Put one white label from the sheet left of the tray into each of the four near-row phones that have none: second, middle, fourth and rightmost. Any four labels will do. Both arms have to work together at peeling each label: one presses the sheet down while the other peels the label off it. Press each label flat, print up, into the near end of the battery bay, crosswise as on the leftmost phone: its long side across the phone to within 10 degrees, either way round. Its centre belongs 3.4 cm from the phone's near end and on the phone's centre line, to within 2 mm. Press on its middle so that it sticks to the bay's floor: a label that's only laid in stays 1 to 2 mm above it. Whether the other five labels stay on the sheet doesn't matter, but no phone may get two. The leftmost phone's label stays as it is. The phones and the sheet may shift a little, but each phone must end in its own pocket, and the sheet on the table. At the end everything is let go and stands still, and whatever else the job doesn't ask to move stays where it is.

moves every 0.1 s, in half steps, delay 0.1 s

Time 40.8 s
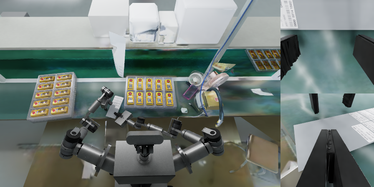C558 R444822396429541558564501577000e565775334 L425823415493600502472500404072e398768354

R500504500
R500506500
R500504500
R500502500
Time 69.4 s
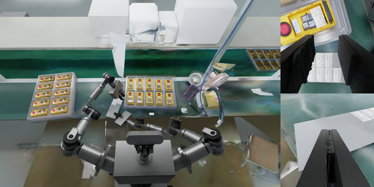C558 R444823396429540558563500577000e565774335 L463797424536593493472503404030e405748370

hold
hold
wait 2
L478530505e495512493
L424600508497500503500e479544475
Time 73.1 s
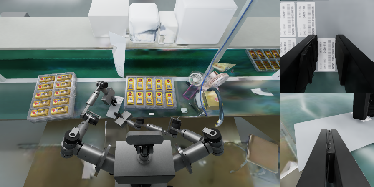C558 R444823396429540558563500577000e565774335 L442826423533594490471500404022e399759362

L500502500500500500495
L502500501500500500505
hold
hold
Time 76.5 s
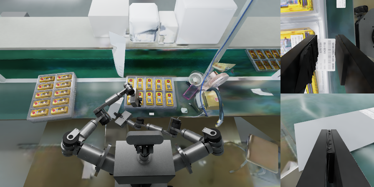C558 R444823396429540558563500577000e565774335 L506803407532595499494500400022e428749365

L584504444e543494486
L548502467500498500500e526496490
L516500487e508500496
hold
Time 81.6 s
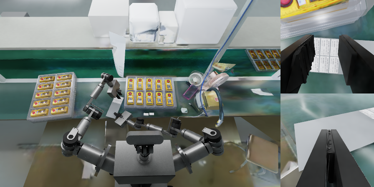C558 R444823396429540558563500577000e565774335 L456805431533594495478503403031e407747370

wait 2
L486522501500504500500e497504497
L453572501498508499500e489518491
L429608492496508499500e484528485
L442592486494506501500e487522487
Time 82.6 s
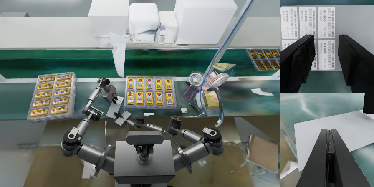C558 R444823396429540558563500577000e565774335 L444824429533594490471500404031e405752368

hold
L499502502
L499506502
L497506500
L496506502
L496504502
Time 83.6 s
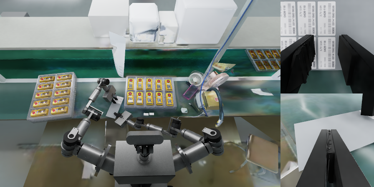C558 R444823396429540558563500577000e565774335 L443825430533594490471500404031e405752368

L500506500
L500506500
L500504500
L499504502
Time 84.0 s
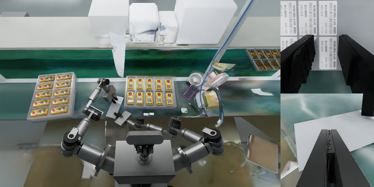C558 R444823396429540558563500577000e565774335 L444825430533594491471500404031e405752368

L499506502
L500506500
hold
hold
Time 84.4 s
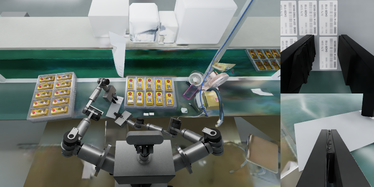C558 R444823396429540558563500577000e565774335 L444826430533594491471500404030e405751368

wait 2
L500502500500498500487
L500502500500498500487
L500502500500500500492
L499502502500500500495
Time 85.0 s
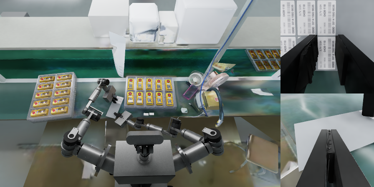C558 R444823396429540558563500577000e565774335 L443826430533594490472500404022e404752367

L498498499501500498495
L499500502501500498495
L499500502500500500505e507494503
hold
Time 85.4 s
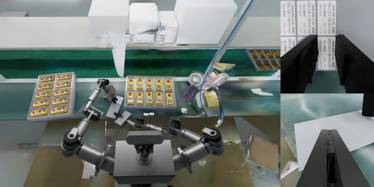C558 R444823396429540558563500577000e565774335 L443826430533594491472501404022e404753367

hold
hold
hold
L500490500500500500509
L500478500
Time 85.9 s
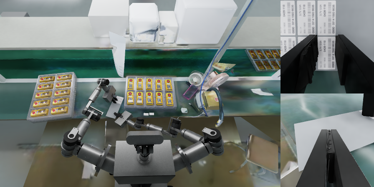C558 R444823396429540558563500577000e565774335 L443825430533594491472501404022e404753367

L499474502
L499480502
L500492503
hold
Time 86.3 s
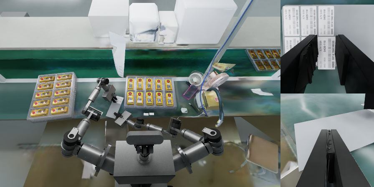C558 R444823396429540558563500577000e565774335 L443822430533594491472501404022e404752367

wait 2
L510490500e504498501
L534460499500496500500e512494504
L559426497500492503500e519488508
L573408492502492504500e525482510
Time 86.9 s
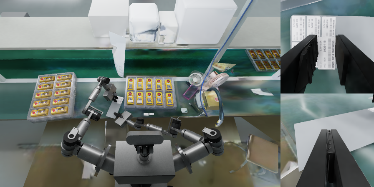C558 R444823396429540558563500577000e565774335 L446818430533594491474500403022e405752368

L571408486503492503500e526482509
L558422483503494503500e523486506
L536452488e516488505
L515482497e506494502
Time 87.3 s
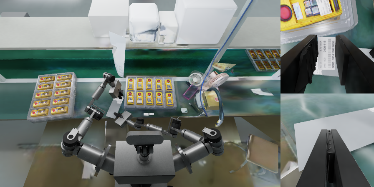C558 R444823396429540558563500577000e565774335 L461798427531595494480501402022e410748369

L503498500
hold
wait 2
L510502498500498500500e504502498
L536508488500494503500e515510494
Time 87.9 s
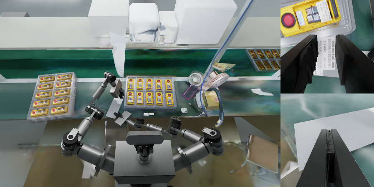C558 R444823396429540558563500577000e565774335 L463796426531595495480501402022e412748370

L568516470502490504500e529518487
L596520455502490501500e538526479
L615522438501490498500e546528475
L624520423501488498500e547530471
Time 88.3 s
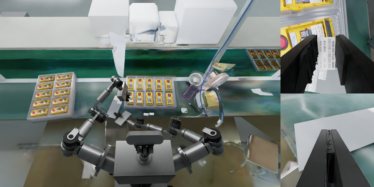C558 R444823396429540558563500577000e565774335 L479800419530595498489501401022e417752367

L622516414498490496500e548526469
L607510417498492493500e541524472
L582506428499494494500e530518476
L548504454e520510485
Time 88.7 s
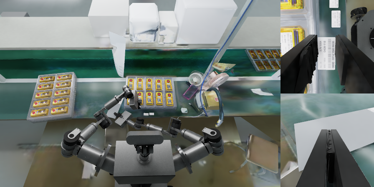C558 R444823396429540558563500577000e565774335 L503802402533594500497501400022e426757361

L518502484e509502495
L503500497
hold
hold
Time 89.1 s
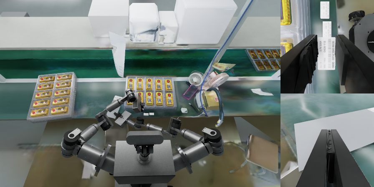C558 R444823396429540558563500577000e565774335 L508803397534594500497501400022e428758359

hold
L504528501e497506495
L504588501498500499500e489522486
L498628499e483534476
L491608498e488526480
L493548497e494512492
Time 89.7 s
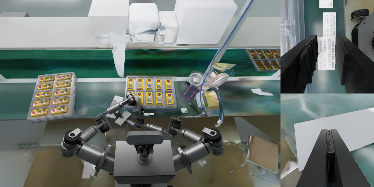C558 R444823396429540558563500577000e565774335 L509818398535594500497501400022e427762356

L497508497
hold
hold
hold
L500500500500500500514
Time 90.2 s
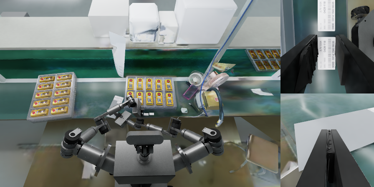C558 R444823396429540558563500577000e565774335 L507825397534594499497500400023e426764355

L500500500500500500507
hold
hold
hold
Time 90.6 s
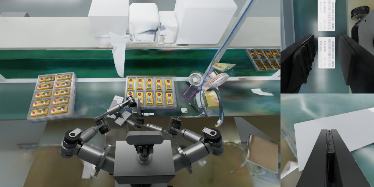C558 R444823396429540558563500577000e565774335 L507825397534594499497500400030e426763355

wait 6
L503454503e501486511
L502370501e505458535
L499358502e503452538
L505428504e502474520
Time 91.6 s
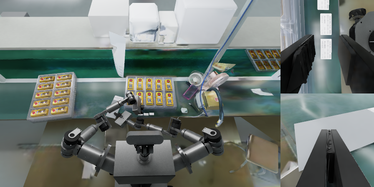C558 R444823396429540558563500577000e565774335 L508808397534594499497500400030e426759359

L503484503
L500498500
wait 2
L488498508502500501500e496500502
L454490527502504504500e485496509
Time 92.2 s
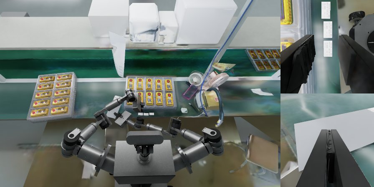C558 R444823396429540558563500577000e565774335 L508803398534594500497501400030e426756361

L416478550504510508500e470490517
L383466565504514508500e460484521
L360458564502516510500e451482522
L355452558501516508500e448480522
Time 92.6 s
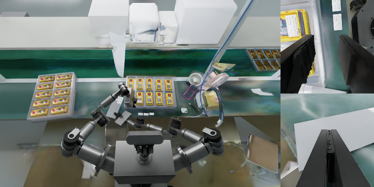C558 R444823396429540558563500577000e565774335 L487798408528596498487502401030e419754364

L361452544499518504500e451480519
L377454531499516502500e453482516
L404464517499512502500e463486511
L444478509500508500500e479492506
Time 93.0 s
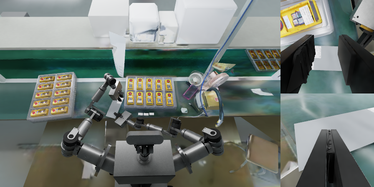C558 R444823396429540558563500577000e565774335 L459788416524597494474501404030e409751368

L479492504e493496502
hold
hold
hold
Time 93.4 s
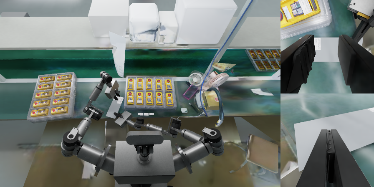C558 R444823396429540558563500577000e565774335 L454786417524597494472501404030e407751368

hold
L503540503e498516490
L506628505498498499500e494552467
L498692499e490576448
L490664487e491562454
L490574487e495528478
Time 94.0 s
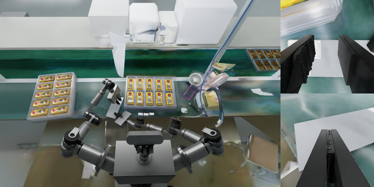C558 R444823396429540558563500577000e565774335 L454813418525597494472501404030e406759363

L497512495
hold
hold
hold
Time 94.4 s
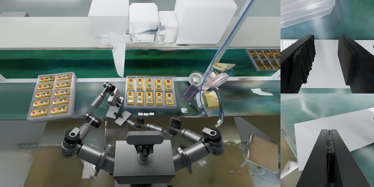C558 R444823396429540558563500577000e565774335 L454819417525597493472500404030e405762360

R500492500
R500484500
R498478499500500500530
R500472500500500500530
R500470500500498500510
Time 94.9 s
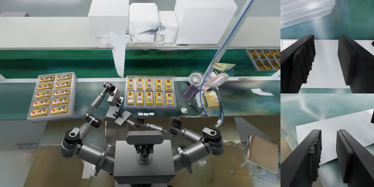C558 R444821396430541558564501577025e566774336 L454819417525597493472500404030e405762360

R499476502
R500488503e501504493
Re499504489
hold
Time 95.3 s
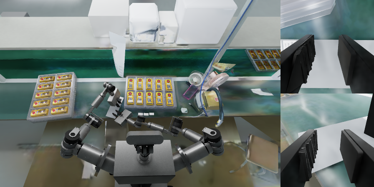C558 R444817396429541557563500578030e567774337 L454819417525597493472500404030e405762360

hold
hold
R497492495e498500496
R494472482e500500497
R491450467e503500503
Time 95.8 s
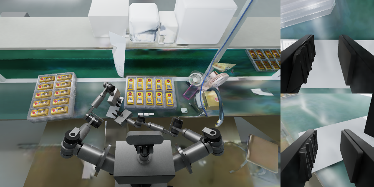C558 R444815395429542557563501577030e568775337 L454819417525597493472500404030e405762360

R491432454e503500503
R497424443e505502504
R501422439e505502504
R508432442e503500503
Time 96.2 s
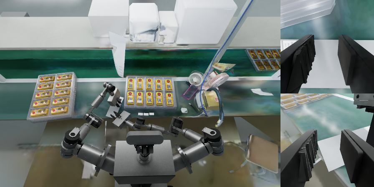C558 R443803386429542557563500577030e568775337 L454819417525597493472500404030e405762360

R509448451e503500503
R507468469e502500501
R502486488e502500501
hold
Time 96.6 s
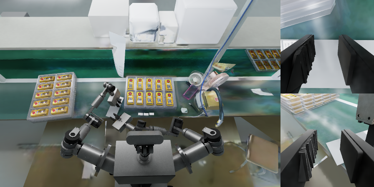C558 R445792376429541557563501578030e569775337 L454819417525597493472500404030e405762360

hold
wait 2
R502502504e500500500
R509502515501502496500e500498503
R520504529502504488500e497496503
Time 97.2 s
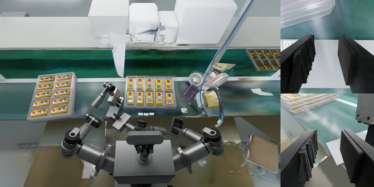C558 R445792376429542557563500578030e569775338 L454819417525597493472500404030e405762360

R528508541503506484500e499496504
R534508551502506481500e498494506
R541510557500506477500e498494506
R552514560497506475500e498494509
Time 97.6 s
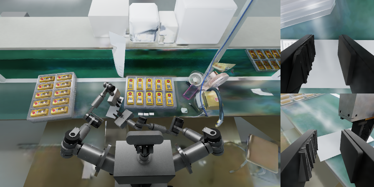C558 R452793386438550561565490575030e569774339 L454819417525597493472500404030e405762360

R560518559494504472500e500492510
R563518556494502469500e500492510
R565518550491498470500e498490512
R567518541488494470500e500490513
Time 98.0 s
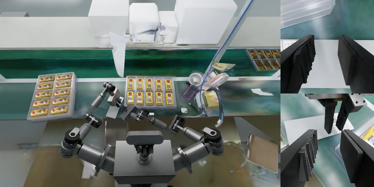C558 R463797397451563560564479574030e568773340 L454819417525597493472500404030e405762360

R570520534486492470500e500490513
R568518521483488473500e500490513
R564516513481482476500e501488514
R559512504479480478500e500488516
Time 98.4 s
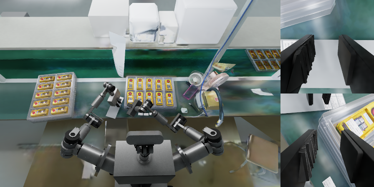C558 R480803404464581547549474583030e568770343 L454819417525597493472500404030e405762360

R554506497478478482500e499486514
R548502492479476488500e500488513
R541500487479474491500e503490513
R538496482479474494500e500488513
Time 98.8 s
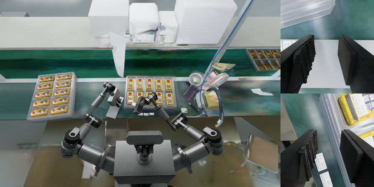C558 R491805402468591526530483594030e568767346 L454819417525597493472500404030e405762360

R531492481483476499500e502492510
R524490483484476500500e502492510
R520490485489480501500e501492508
R516490487490484502500e502496507
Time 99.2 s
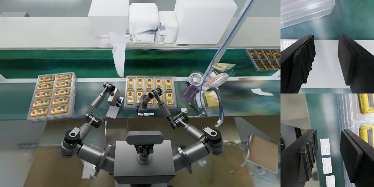C558 R498804399467594509512494599030e568765349 L454819417525597493472500404030e405762360

R510492490493488502500e501494506
R505494497496494502500e500498503
Re500498500
hold
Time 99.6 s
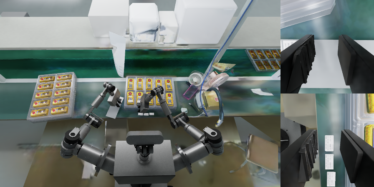C558 R500802396465594501503500600030e569765350 L454819417525597493472500404030e405762360

hold
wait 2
R499526502e505510494
R501586506e520528482
R507630503e529540474
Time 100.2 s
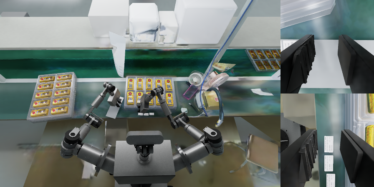C558 R499807397465594501503500600030e569766349 L454819417525597493472500404030e405762360

R511608499e523532478
R508546496e510514490
R504508498
hold
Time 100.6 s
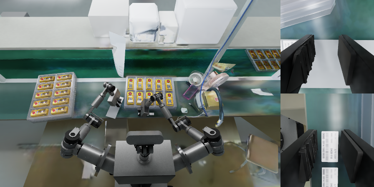C558 R501824397466594500503501600030e573771345 L454819417525597493472500404030e405762360

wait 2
R498504499
R497506500
R499506502
R500504500
R498504499
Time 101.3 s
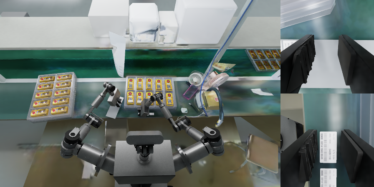C558 R501825397465594501503500600030e573771346 L454819417525597493472500404030e405762360

R498504499
R500504500e514502509
R500504500e515502510
R503506500
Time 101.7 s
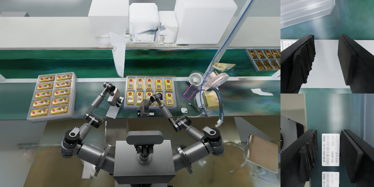C558 R501825397465594500503501600030e574771346 L454819417525597493472500404030e405762360

R502506501
R500504500
R500504500
R500506500
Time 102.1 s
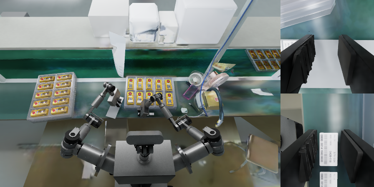C558 R501826397465594501503500600030e575771347 L454819417525597493472500404030e405762360

hold
hold
Re509500508
Re509500508
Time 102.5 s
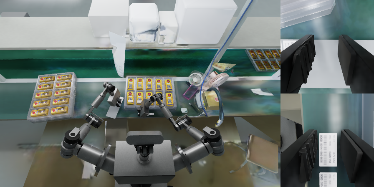C558 R500826397465594501503501600029e575771347 L454819417525597493472500404030e405762360

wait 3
R502504501
R502506501
R500504500
hold
R502504501
R502504501501500498488
